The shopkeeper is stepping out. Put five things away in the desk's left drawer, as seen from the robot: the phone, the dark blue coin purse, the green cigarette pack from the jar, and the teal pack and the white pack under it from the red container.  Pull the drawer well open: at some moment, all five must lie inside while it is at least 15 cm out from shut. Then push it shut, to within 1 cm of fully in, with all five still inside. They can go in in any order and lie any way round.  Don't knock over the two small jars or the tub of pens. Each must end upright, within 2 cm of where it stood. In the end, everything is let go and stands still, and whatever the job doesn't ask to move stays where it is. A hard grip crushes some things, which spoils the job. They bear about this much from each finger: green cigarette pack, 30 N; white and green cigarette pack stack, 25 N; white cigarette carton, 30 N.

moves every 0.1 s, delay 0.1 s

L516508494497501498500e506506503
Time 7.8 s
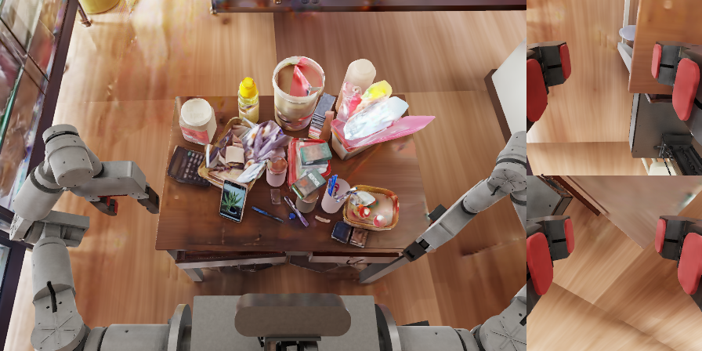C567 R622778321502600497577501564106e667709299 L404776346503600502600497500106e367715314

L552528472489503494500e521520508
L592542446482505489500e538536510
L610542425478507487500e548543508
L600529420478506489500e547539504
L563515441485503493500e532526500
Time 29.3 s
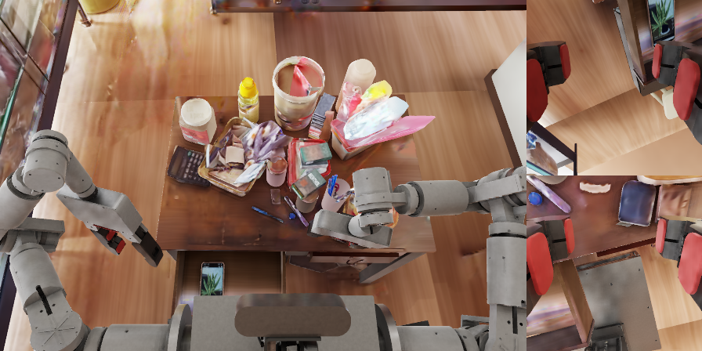C567 R556785325501598518596504473106e620685322 L412772310514595473591477465106e355707306

hold
R500502502498500501500e504503500
R500509505495501502500e511510500
R502516509491502502500e516518499
R506521513489502503500e519521498
R508521513491502503500e520519497
R507515509494502502500e513513498
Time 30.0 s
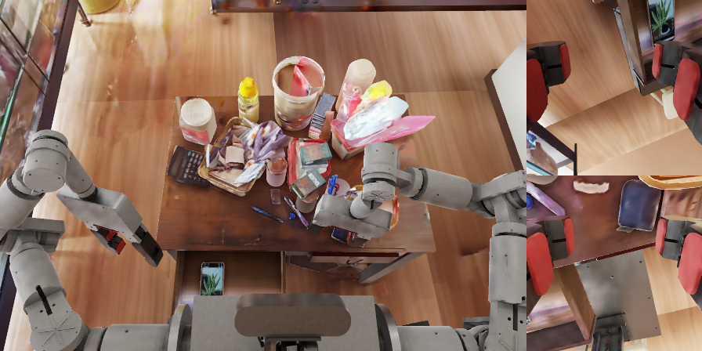C567 R557790329498600507596504471106e626692322 L412772310514595473591477465106e355707306

R503506503e505506499
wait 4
R500501500
R500502501
hold
R500502500
R500502500
R500502500
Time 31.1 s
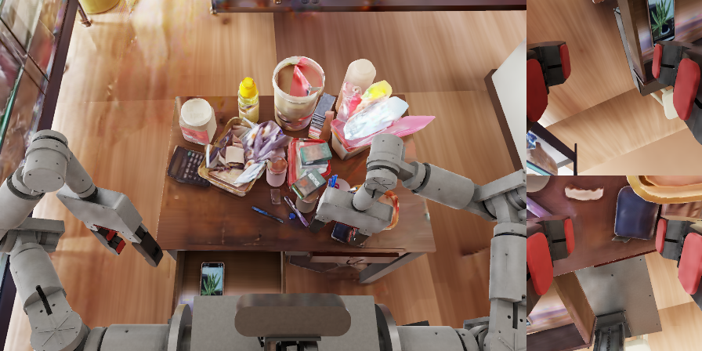C567 R559795331497600502595504469106e630695321 L412772310514595473591477465106e355707306

R500502500
R500502500
R500502500
R500502500
R500503500
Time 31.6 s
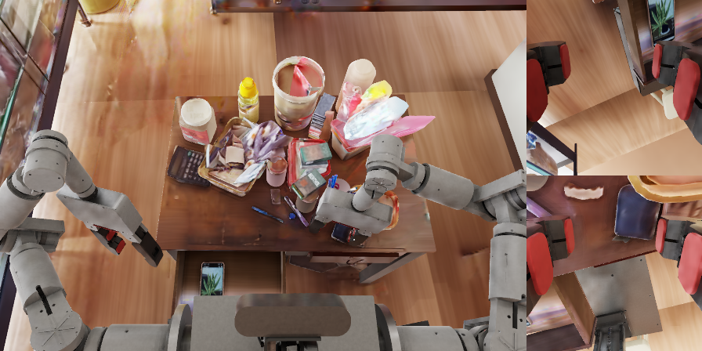C567 R559796331496600501595504469106e630696321 L412772310514595473591477465106e355707306

R500502500
R500502500
R500502501
R500502501
R500500500
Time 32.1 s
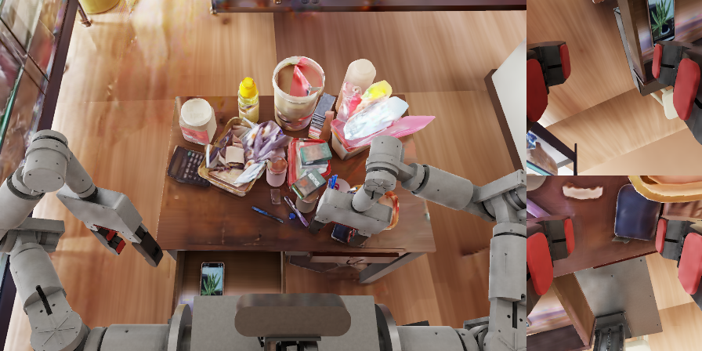C567 R559797331496600501595504469106e630697321 L412772310514595473591477465106e355707306

R500500500
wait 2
R500501501501501500460
R500501501502501499460
R500502501502502499514
R500503501503502499500
R500508501503502499500
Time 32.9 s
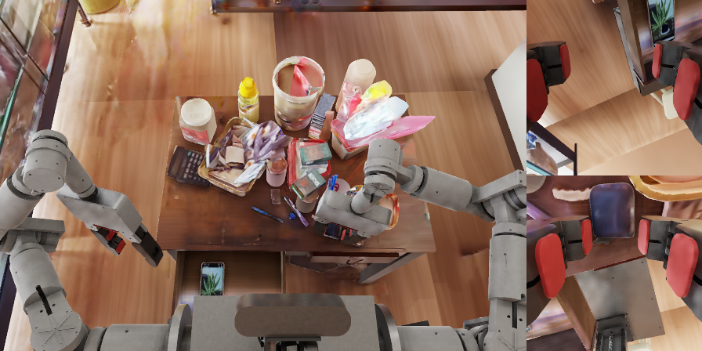C567 R559798331497600504594504467061e630697321 L412772310514595473591477465106e355707306

R500512501503502499508
R500508501502501500460
R499502500500500500460
R500500500500500500464
R500501500501500500488
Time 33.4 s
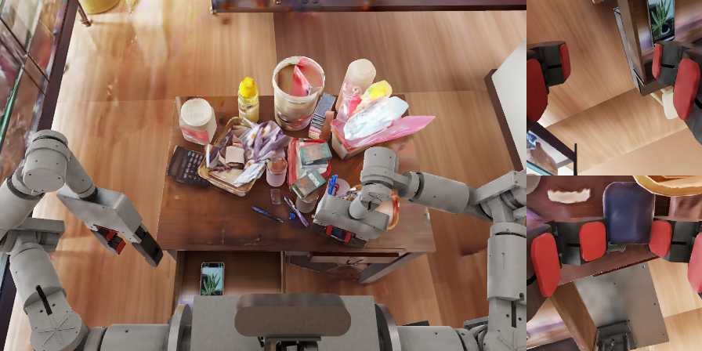C567 R559801332498600506594504466019e629698321 L412772310514595473591477465106e355707306

R500501500501500500493
R500500500500500500493
R500500500500500500493
R491488485
R481475470
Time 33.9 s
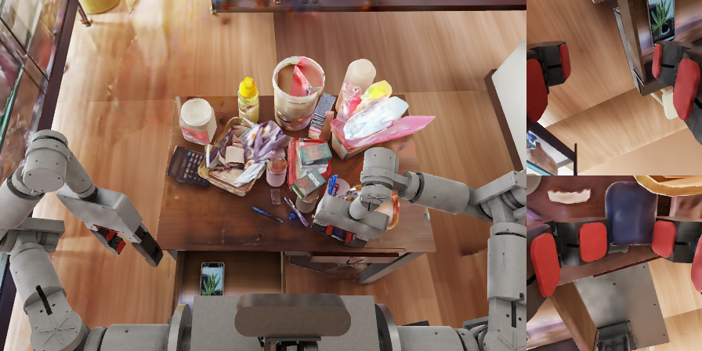C567 R559801331499600507594504466017e628697322 L412772310514595473591477465106e355707306

R467469473498493502493
R458468483496487504493
R455469486496485504493
R455469486496485504493
R454468486495485505493
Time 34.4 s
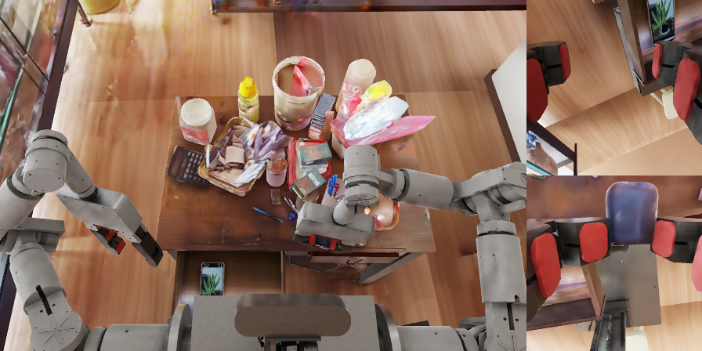C567 R540785320493600501598507483017e615691323 L412772310514595473591477465106e355707306

R454469485495484505493
R474482491498491503493
R493495497
hold
hold
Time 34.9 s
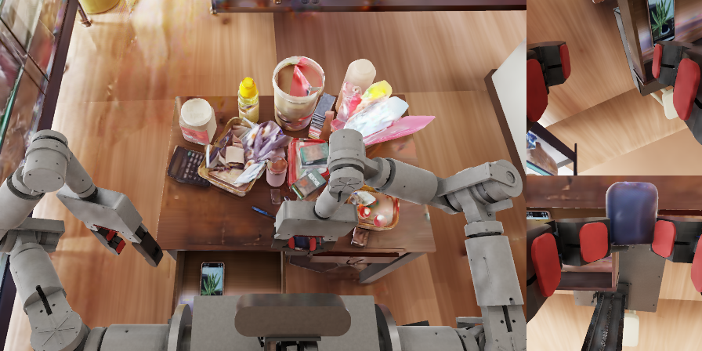C567 R525775315487599495599513499017e603688323 L412772310514595473591477465106e355707306

hold
R490506492499500500492e492504500
R465521471496500502492e475515498
R439534444493500504492e458526495
R428536424491501506492e450531490
R435528422492500506492e455528487
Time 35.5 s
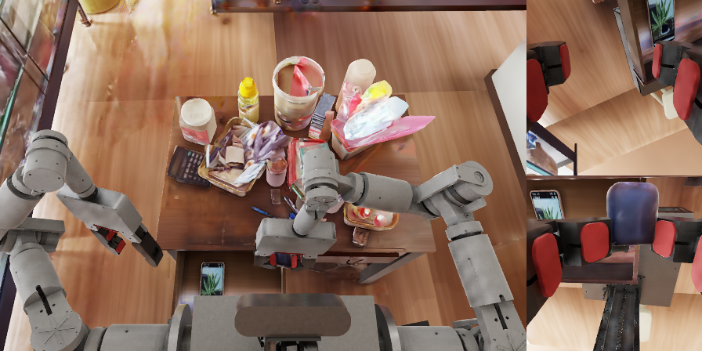C567 R512783304485598490599515497018e594693322 L412772310514595473591477465106e355707306

R456516443494499504492e468519488
R482506476497500502492e486508494
R497501496
hold
hold
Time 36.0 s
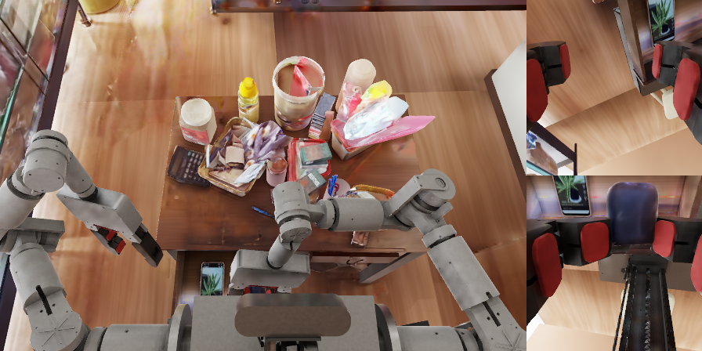C567 R493791281479596481598521495018e581701318 L412772310514595473591477465106e355707306

hold
R496523499e497512498
R489572492500501499492e494539493
R489605482e492557486
R492583480501499501492e496546486
R496536489e499520493
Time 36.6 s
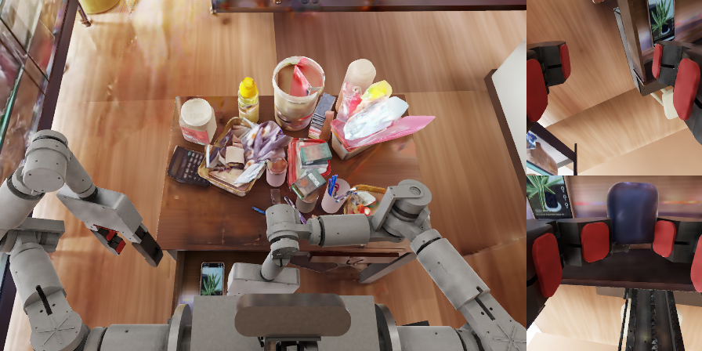C567 R491821278480596482598519494018e579715315 L412772310514595473591477465106e355707306

R498507497
hold
hold
hold
R500500499500499500540
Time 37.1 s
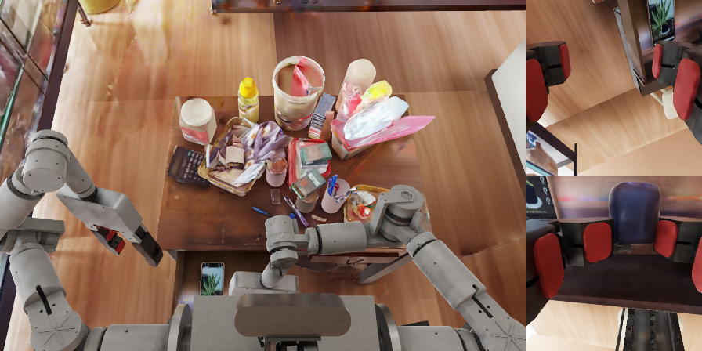C567 R490827275479596482598520495018e579720314 L412772310514595473591477465106e355707306

R500500499500500500540
R499499500500500500540
R500500501500500500540
R500500499500500500540e501509497
R500500499500500500522e500510497
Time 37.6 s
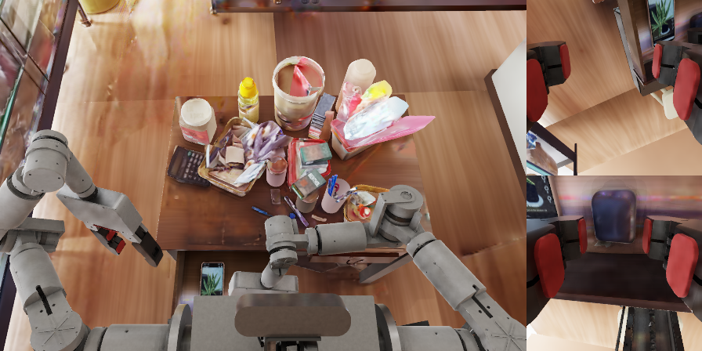C567 R490827275479596482598520496086e579720313 L412772310514595473591477465106e355707306

R501477505500500500509
R501454509
R503448515
R506448519502499499500
R511454526504499498500
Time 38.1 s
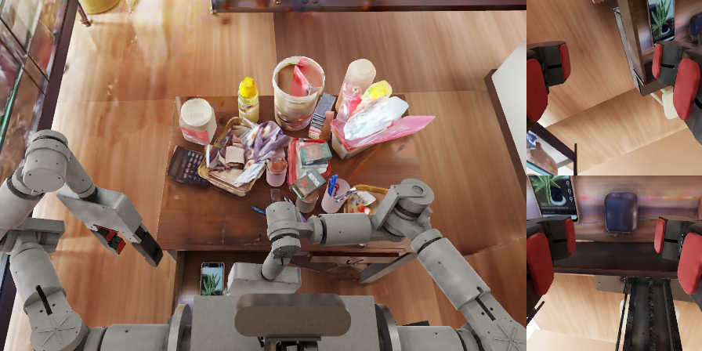C567 R491809279480596482598520495106e579713316 L412772310514595473591477465106e355707306

R514458534506499498500
R517464538507498497500
R519467542508498497500
R519468542508498497500
R520468542508498497500
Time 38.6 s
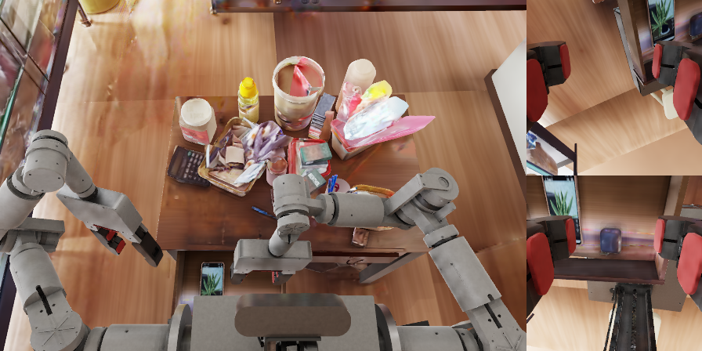C567 R499789298485599493599516501106e581696318 L412772310514595473591477465106e355707306

R520468542509498497500
R520468542509498497500
R520468542508498497500
R520469542508499497500
R521469542508499497500e510473496
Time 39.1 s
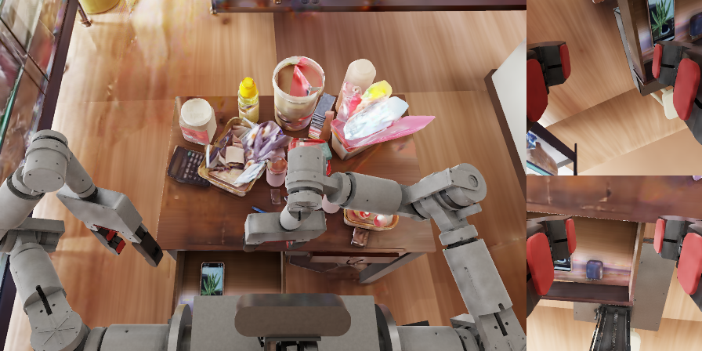C567 R509772319490599508599509508106e584682318 L412772310514595473591477465106e355707306

R521468542508498497500e510473495
R520468542508498497500
R521469541508498496500
R521469541508498496500
R521469542508498497500
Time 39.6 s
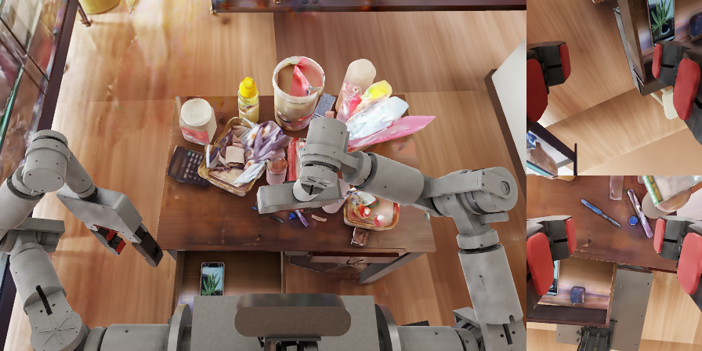C567 R518755340495597522599502513106e588669315 L412772310514595473591477465106e355707306

R513483523504499498500
R506496506
R503501500
R502502500
R502502500
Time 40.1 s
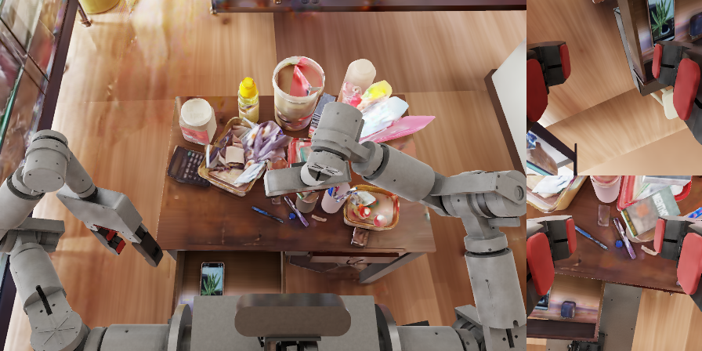C567 R523748350497596528599499514106e590665313 L412772310514595473591477465106e355707306

R503501500
hold
hold
hold
R501501505e503501502
R504501519500499501500e507503503
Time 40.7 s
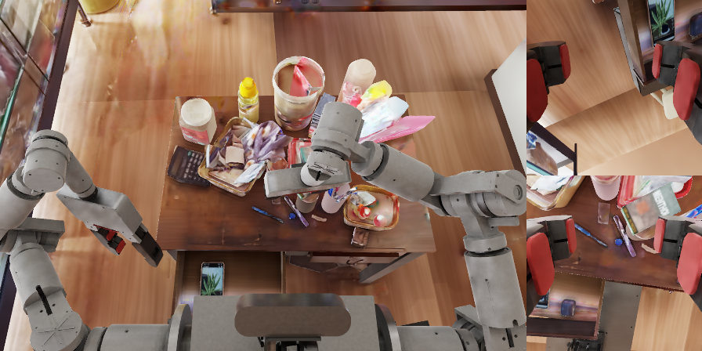C567 R523748349497596527599499514106e590665314 L412772310514595473591477465106e355707306

R509502536500498502500e513505506
R517505550500497501500e516507507
R526507558501496500500e516508507
R533509559501497500500e518508507
R536510553501497499500e516508506
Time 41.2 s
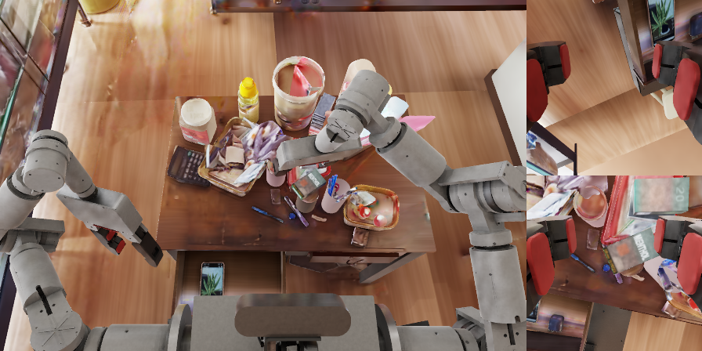C567 R529749368494596527598501520106e596668316 L412772310514595473591477465106e355707306

R534510542501498498500e513507505
R523507526e509504503
R509503510e505502501
R502501502
hold
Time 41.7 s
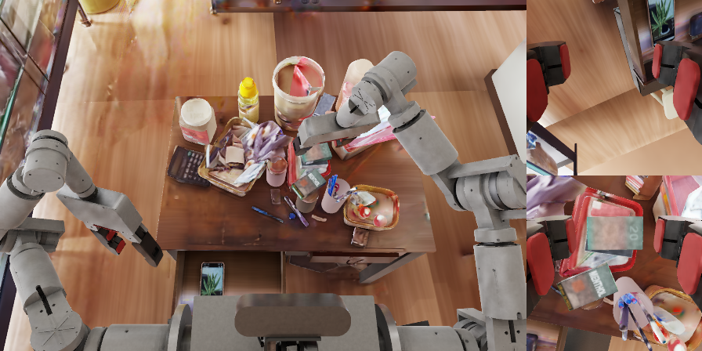C567 R544754388496596529598498522106e600671318 L412772310514595473591477465106e355707306

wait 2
R499515503498499500500e497508502
R498544508494499500500e488521505
R500550508494500500500e486523505
R501528503497500500500e494513503
R500506501
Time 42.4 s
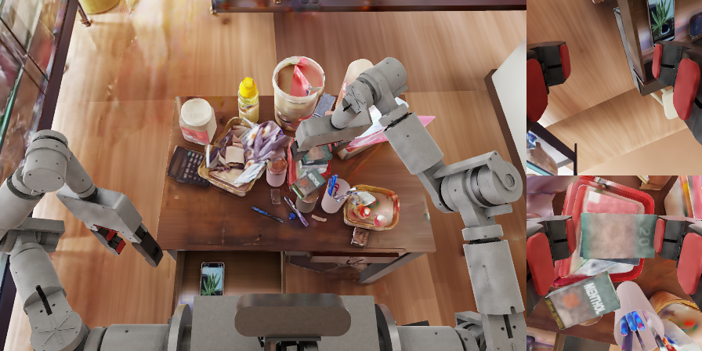C567 R544768390495597522597500522106e597677320 L412772310514595473591477465106e355707306

hold
hold
hold
R500500500500500500460
R500500500500500500460
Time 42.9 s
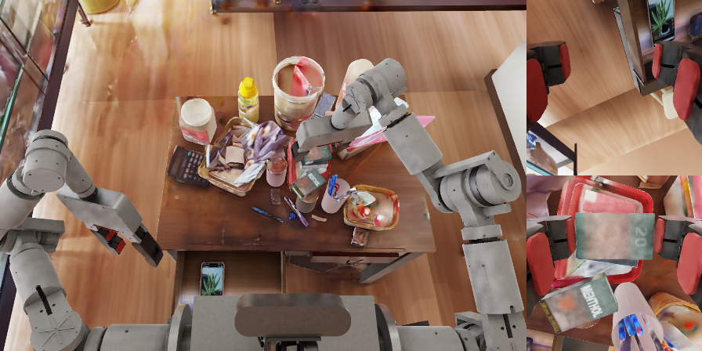C567 R544769390495597522597500522094e597678320 L412772310514595473591477465106e355707306

R500500500500500500460
R500500500500500500460
R500500500500500500460
R500500500500500500460
hold
R499480496503500500490
R498460492507501500490
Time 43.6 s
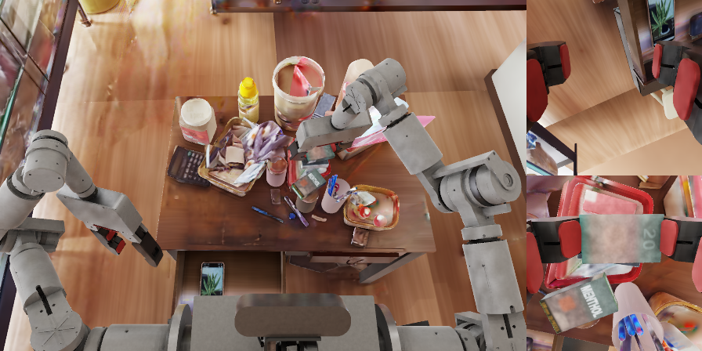C567 R544768390495597523597499523064e597677320 L412772310514595473591477465106e355707306

R493461481506503500490
R489468470503504501490
R485471465502504501490
R485474464502505501490
R485473464502505501490
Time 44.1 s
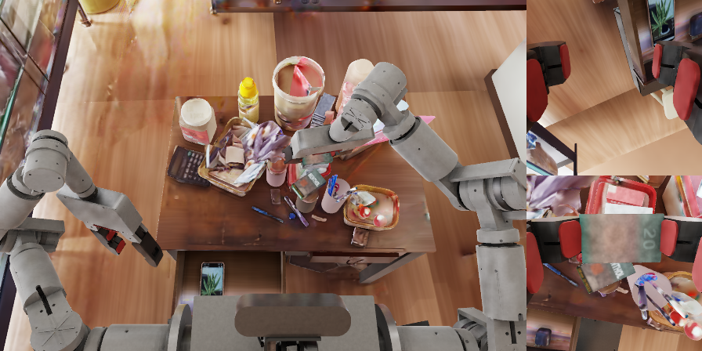C567 R538750377496595531599499516064e601668317 L412772310514595473591477465106e355707306

R484473463502505501490
R484474463502505501490
R484474462502505501490
R491485479501503500490
R498496494
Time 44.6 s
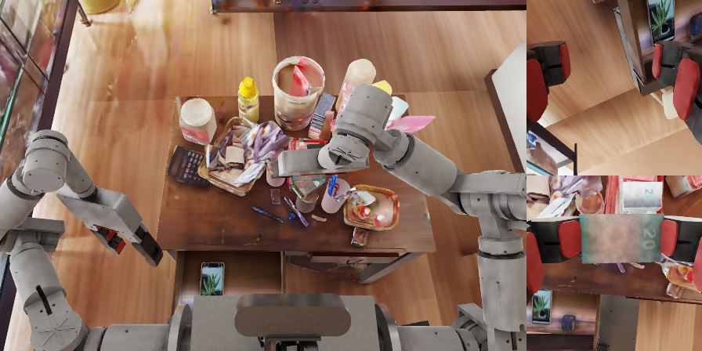C567 R529736358496594534600501508064e596660312 L412772310514595473591477465106e355707306

R500500500
hold
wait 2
R496507498499500501490e500504502
R485528492498501502490e495515507
R471554481496502503490e489528512
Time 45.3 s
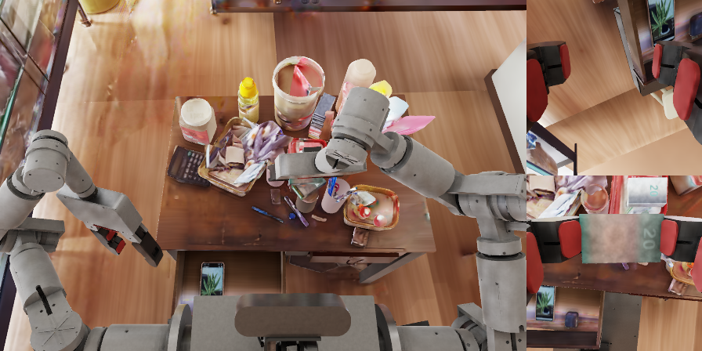C567 R527738357496594534600502507064e594661312 L412772310514595473591477465106e355707306

R459573464493502504490e483539513
R451583445491501506490e481546512
R448583427489500508490e481550509
R451575413486500508490e481550505
R458561410486500508490e482544501
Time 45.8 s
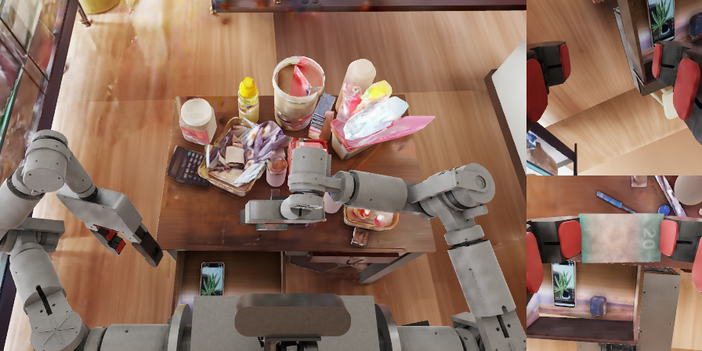C567 R504777330486597519599513503064e586682318 L412772310514595473591477465106e355707306

R469542422488500506490e487535499
R482522450492500504490e491521498
R493508480497500502490e497508499
R498502497
hold
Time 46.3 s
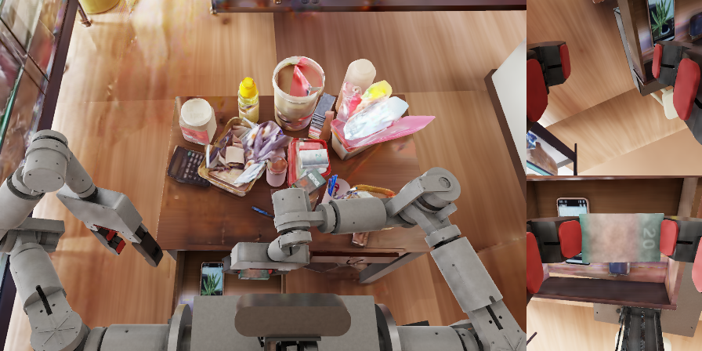C567 R493793303479598504598521500064e581696318 L412772310514595473591477465106e355707306

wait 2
R496522508501501500490e498511499
R490569524504502500490e495535497
R490603531508500499490e493552493
R493583522507498500490e494542492
R497537506503498500490e498520496
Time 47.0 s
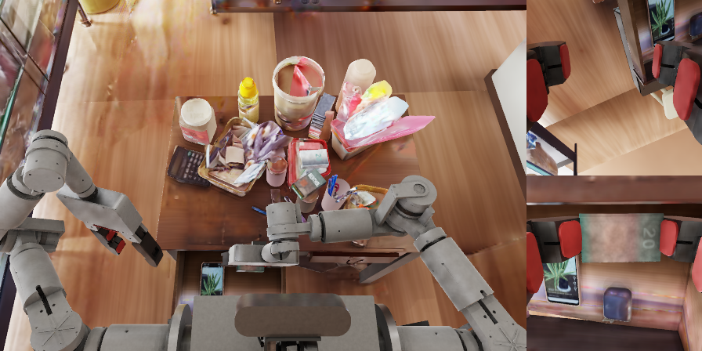C567 R491822313480597512598520501064e579708317 L412772310514595473591477465106e355707306

R499507501
hold
hold
hold
R500500500500500500540
R500500500500500500540
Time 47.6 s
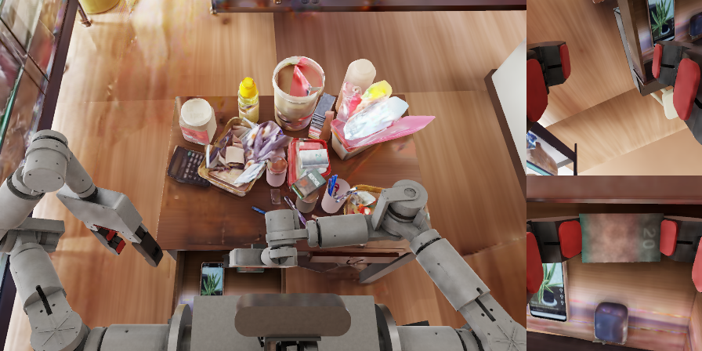C567 R490827313480597513598520502064e579713316 L412772310514595473591477465106e355707306

R500500500500500500540
R500500500500500500509e502510499
R500500500500500500521e502512498
hold
R501477496
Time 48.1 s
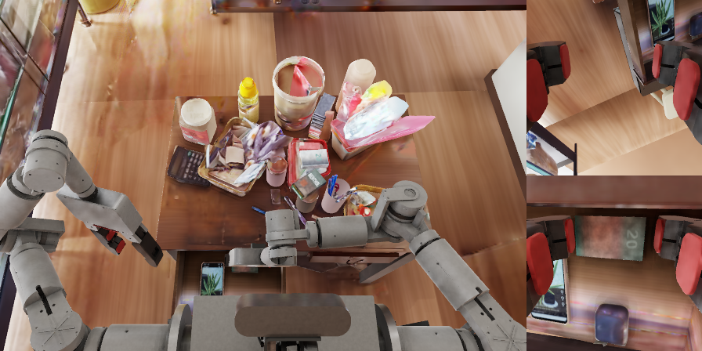C567 R490827314480597514598520502106e579714315 L412772310514595473591477465106e355707306

R500453492
R500444491
R501445492e497480501
R508448502501500499500e500480502
R513448511
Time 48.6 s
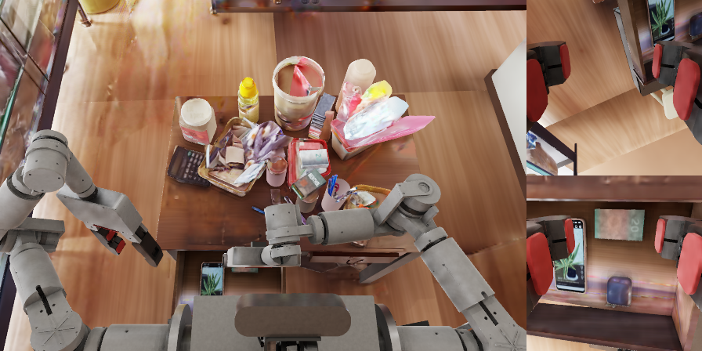C567 R490806310480597514598520502106e578705316 L412772310514595473591477465106e355707306

R519455522502500498500
R524461532504500497500
R526464536504500496500
R527465536503500496500
R527464536503500497500
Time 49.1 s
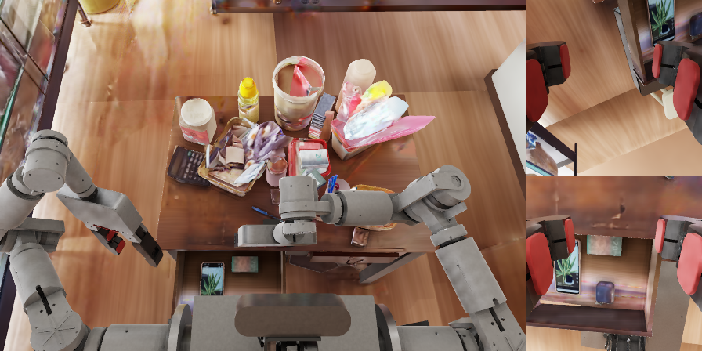C567 R502782323485597519599514504106e583690318 L412772310514595473591477465106e355707306

R528464536503500496500
R527465536503500496500e513474499
R528465536503501496500e514475498
R528465536503500497500
R528466535503500497500
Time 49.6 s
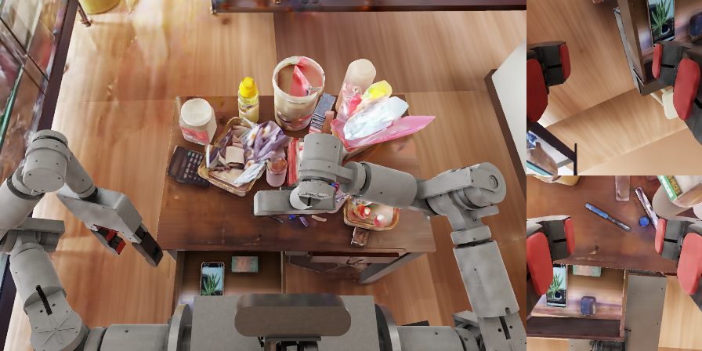C567 R515763341492597524600507505106e589676318 L412772310514595473591477465106e355707306

R528466534503500496500
R528466534503500496500
R518480520
R507495506
R502502500
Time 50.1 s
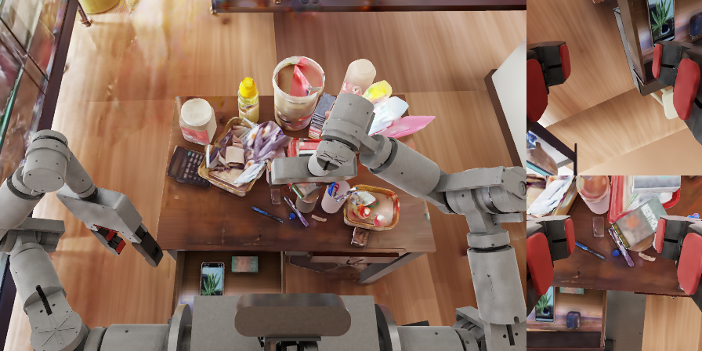C567 R526748356497596529600502505106e593667316 L412772310514595473591477465106e355707306

R503502500
R503502500
R503502501
R502501500
hold
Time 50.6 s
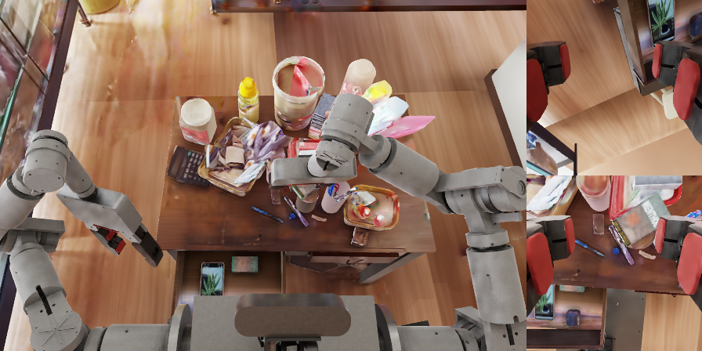C567 R526749355497596528600502505106e593668316 L412772310514595473591477465106e355707306

hold
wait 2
R502500507e499500500
R506500523e501500500
R514501541499499499500e503501501
R524502553e505502502
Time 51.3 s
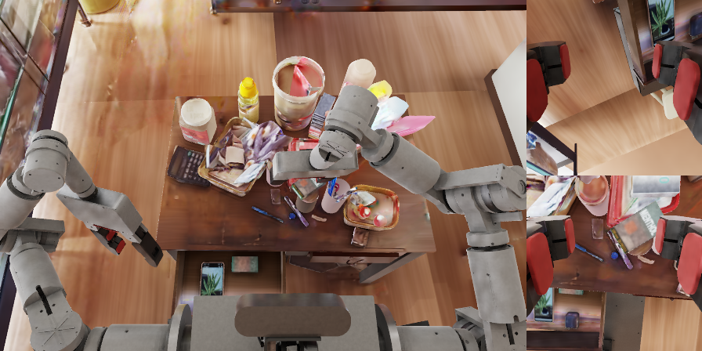C567 R528748361496596527600502506106e594668316 L412772310514595473591477465106e355707306

R532504554500500499500e508502503
R533505545501500498500e507502502
R523504528e504501501
R510502511e502500500
R502500502
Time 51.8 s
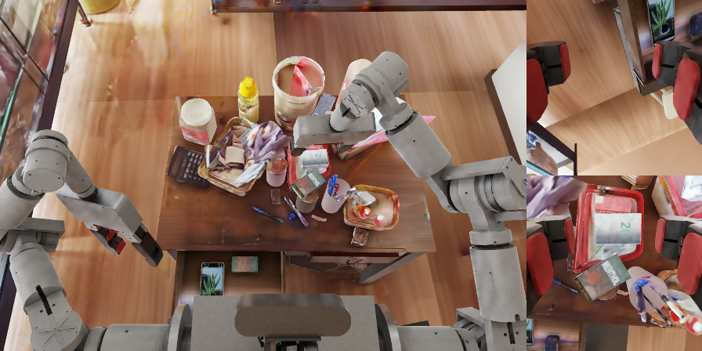C567 R542750383499596528600499506106e596669317 L412772310514595473591477465106e355707306

hold
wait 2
R498524506497499500500e496512504
R500570516494499500500e491535510
R502580515494499500500e493540510
R502543506496500500500e496521505
